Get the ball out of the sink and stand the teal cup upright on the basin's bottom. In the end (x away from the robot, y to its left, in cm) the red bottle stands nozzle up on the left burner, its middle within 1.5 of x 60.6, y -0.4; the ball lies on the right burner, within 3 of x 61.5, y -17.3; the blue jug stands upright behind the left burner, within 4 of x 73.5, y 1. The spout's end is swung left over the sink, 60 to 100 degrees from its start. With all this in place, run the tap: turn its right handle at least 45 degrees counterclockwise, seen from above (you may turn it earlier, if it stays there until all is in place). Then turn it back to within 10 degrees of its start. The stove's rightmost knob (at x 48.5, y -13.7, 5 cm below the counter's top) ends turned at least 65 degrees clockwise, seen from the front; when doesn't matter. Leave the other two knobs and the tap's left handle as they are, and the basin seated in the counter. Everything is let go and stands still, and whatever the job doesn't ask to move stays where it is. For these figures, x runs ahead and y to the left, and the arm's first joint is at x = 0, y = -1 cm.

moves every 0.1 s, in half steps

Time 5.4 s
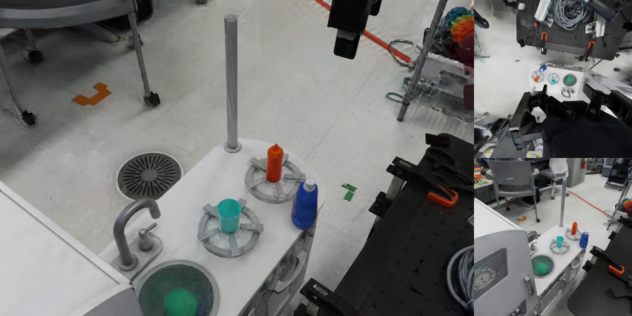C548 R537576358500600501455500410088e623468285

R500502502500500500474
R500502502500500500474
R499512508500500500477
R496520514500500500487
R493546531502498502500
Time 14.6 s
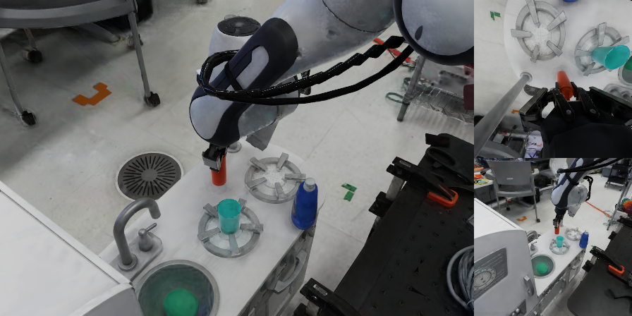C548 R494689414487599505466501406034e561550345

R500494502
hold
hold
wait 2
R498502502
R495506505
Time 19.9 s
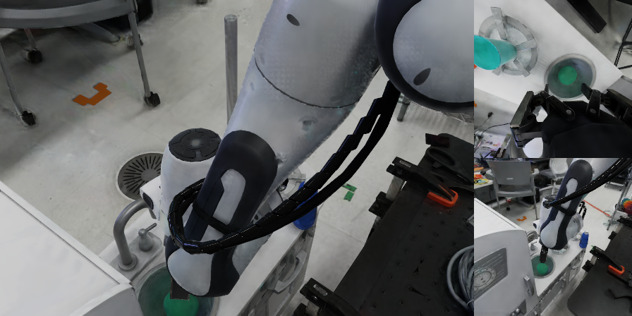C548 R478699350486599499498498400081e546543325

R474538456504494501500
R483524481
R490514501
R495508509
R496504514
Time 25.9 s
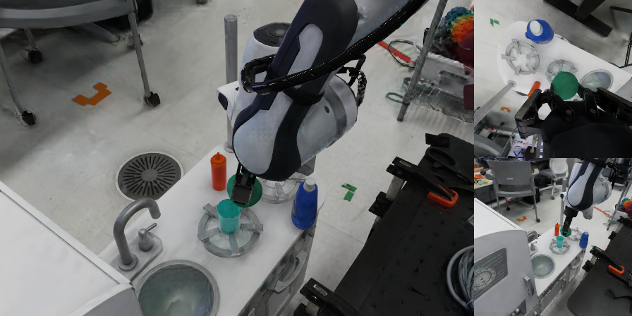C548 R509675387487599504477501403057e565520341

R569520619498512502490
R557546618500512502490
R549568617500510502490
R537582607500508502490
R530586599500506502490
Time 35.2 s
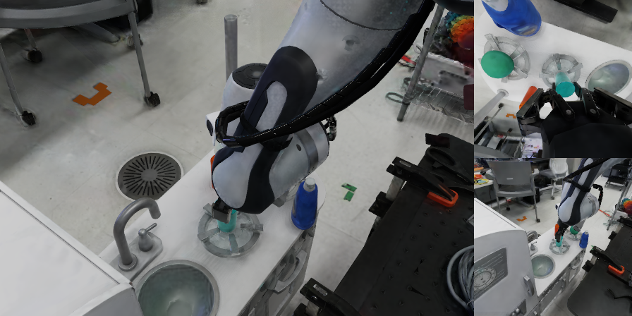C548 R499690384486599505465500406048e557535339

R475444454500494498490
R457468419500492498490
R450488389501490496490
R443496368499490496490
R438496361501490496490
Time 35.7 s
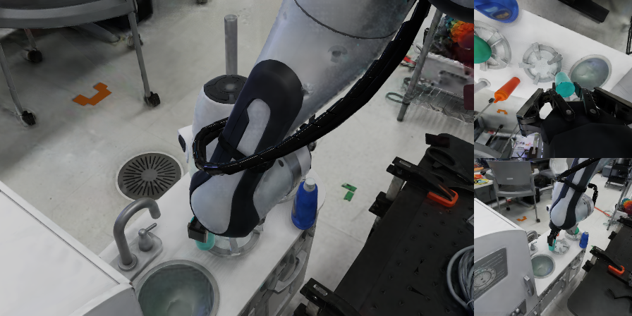C548 R488687368485599503472499404048e552532332

R444496374503492496490
R450496389503492496490
R462520417503492496490
R469544439503492496490
R478576468505494497490
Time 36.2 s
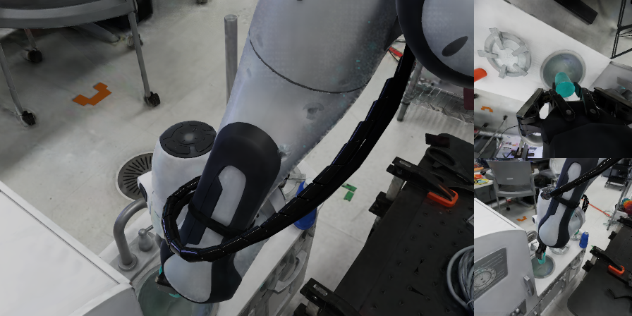C548 R477690347486599501480498402048e545535321

R486598488504496499490
R490596501
R491584509504498499490
R488562510
R488544510
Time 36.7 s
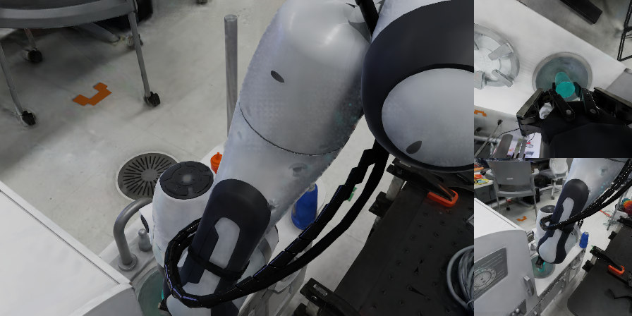C548 R476706345487599501481498402048e543550319

R489532508
R493526509
R495518507
R497512506
R499504506
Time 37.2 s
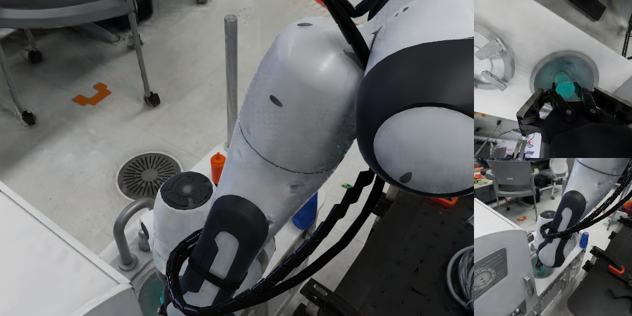C548 R475711345486599501481499402048e544555319

R499500504
R501496504
R501496504
R501496504
R501498504
R501498504
R501498504
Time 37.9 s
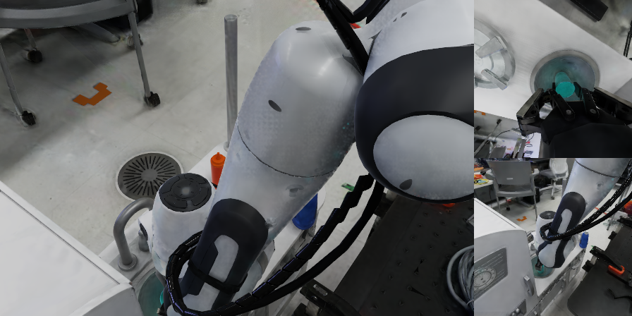C548 R475711346486599502483500402048e543556318

hold
hold
R505500497
R503500496
R503500496
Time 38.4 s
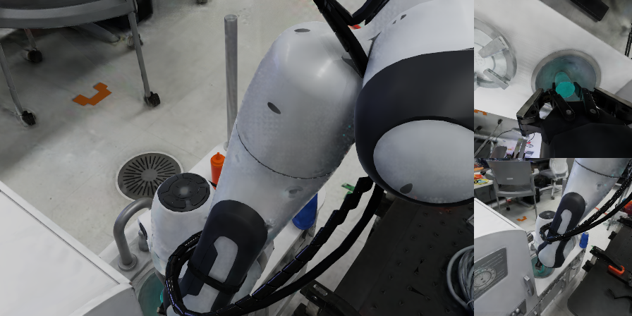C548 R475711346487599503482501402048e543556318

hold
hold
hold
hold
R500498498500500502517
R500498498500500502517
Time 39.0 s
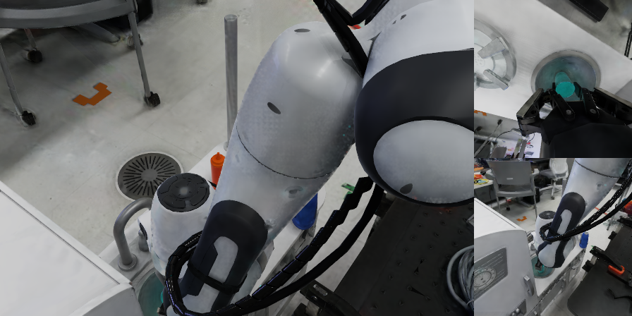C548 R475711346487599503482500402051e543556318

R500498498500500502517
R500498498500500502511
R500496498
R502494498
R508478499
R516462502
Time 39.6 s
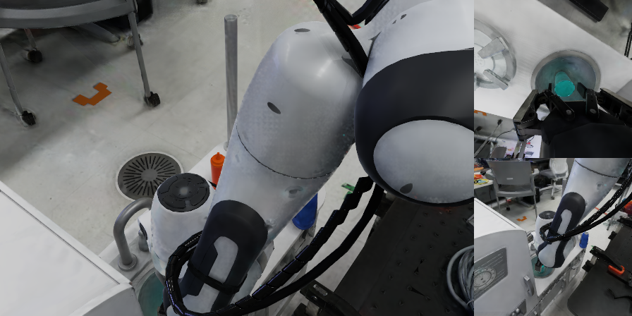C548 R475711346487599503482500402065e543555318

R529436521
R543414539498504500500
R557394567
R566382587498506500500
R565382605498504500500
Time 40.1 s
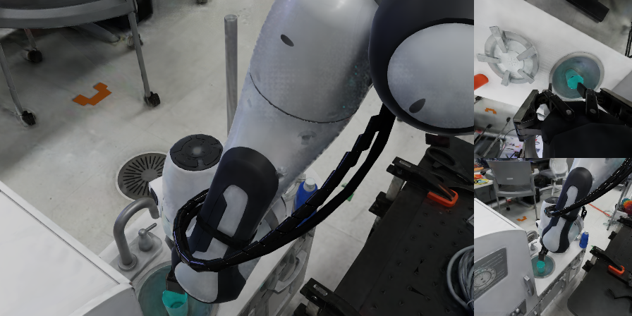C548 R480698358486599505477501403065e546543324

R560386610498504500500
R549396617496504499500
R541408619494504497500
R536420623494502497500
R534432628494502499500
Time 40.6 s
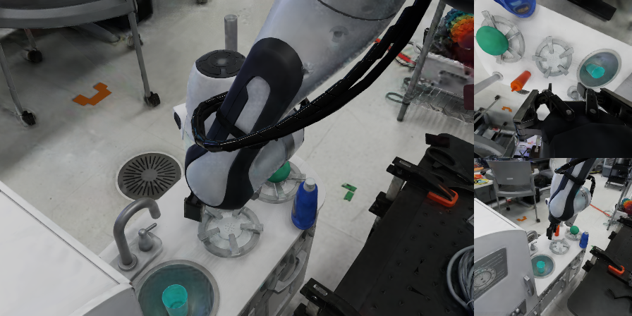C548 R489681383487599506470502404065e555531335

R529444632494502499500
R528454638496502501500
R521470629496502501500
R517484620
R503510589496500501500
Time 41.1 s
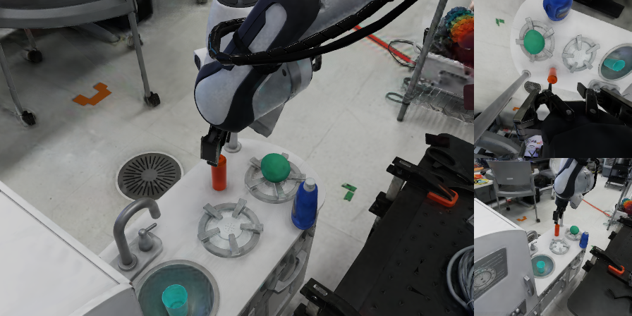C548 R496672408488599506465501406065e563530344

R492538566
R485548536498498502500
R481550517
R482536510
R485522508
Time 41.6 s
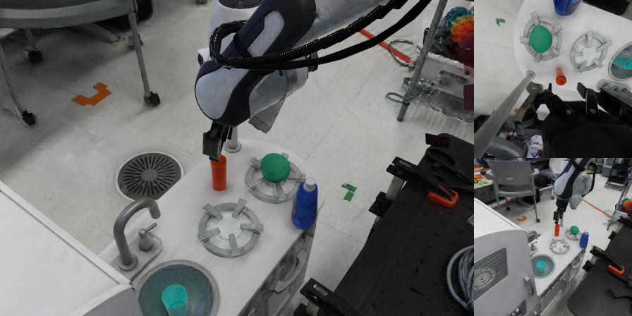C548 R496678413488599505464501407065e564537346

R487510508
R487504506
R491504505
R496504501
R500504500
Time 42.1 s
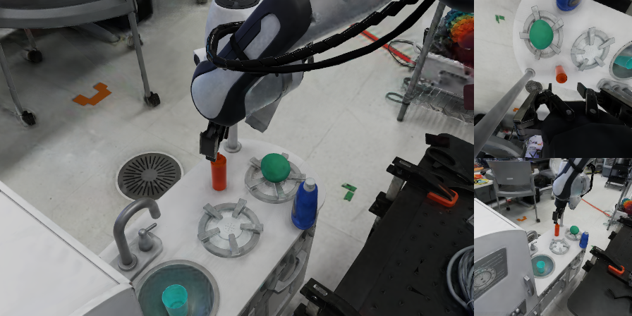C548 R494679414488599505466501406065e563540346

hold
hold
hold
hold
hold
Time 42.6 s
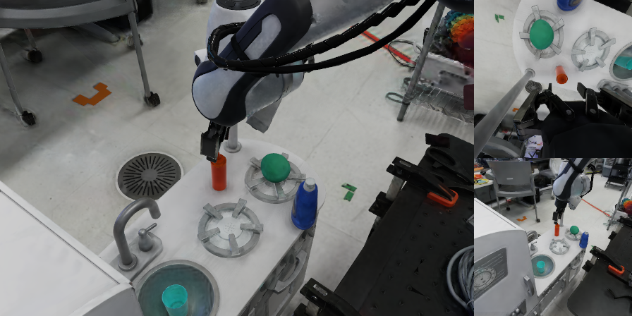C548 R494679414488599505466500406065e564540347

hold
hold
hold
hold
R497506504
R497512510
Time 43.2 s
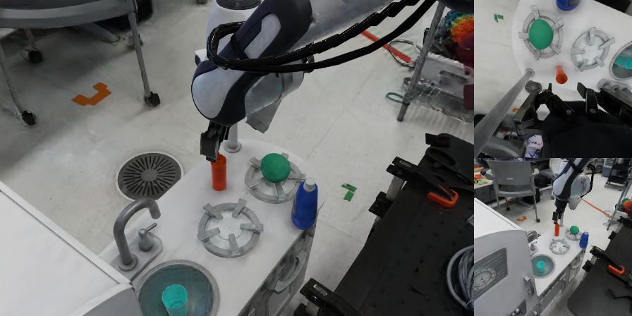C548 R494679414487599504466500406065e564541347

R496536512
R496560514
R496578512
R496588512
R494576511
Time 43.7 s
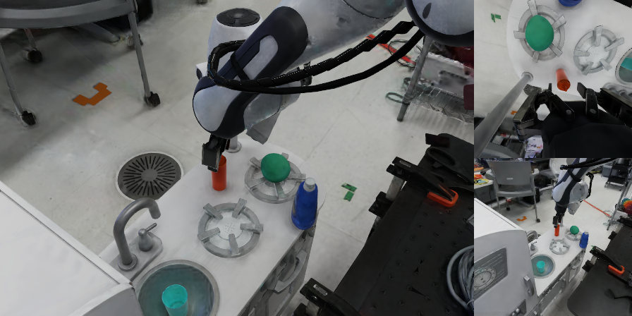C548 R495689415488599504466499406065e563548347

R492560511
R492538511
R495520509
R497510506
R500506502
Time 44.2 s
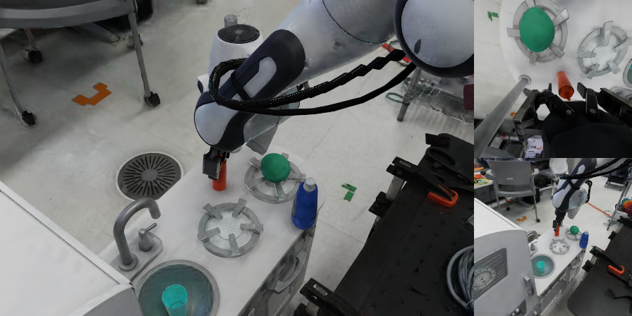C548 R495694415488599504466499406065e563555347

R500506502502500502460
R500504502502500502460
R500504502502500502460
R500504502502500500460
R500506500502500500460
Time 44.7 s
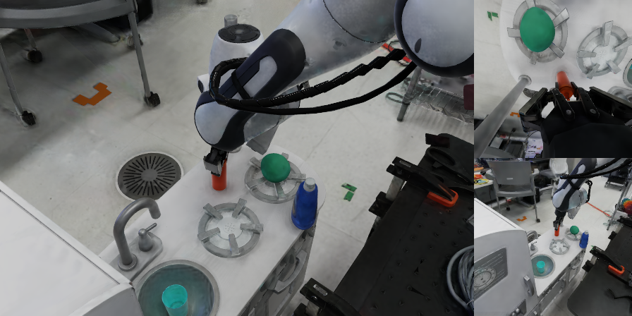C548 R495694415488599504466499406034e564555347

R500506500502500500466
R500506500502500500468
R500506500502500500468
R500506500502500500468
R500506500
R500506500
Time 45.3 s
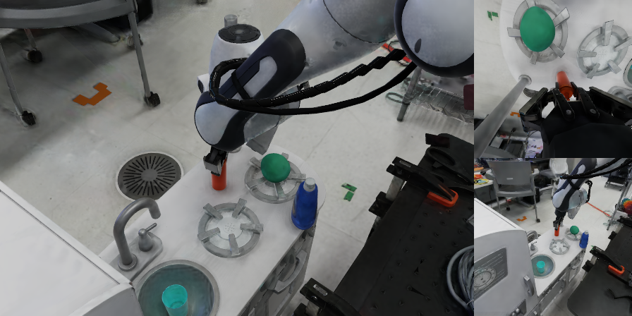C548 R494694415487599504466499406033e564555347

R500506500
R500506498
R503502496
R505498495
R508480489
R510460485
R509430469500490498490
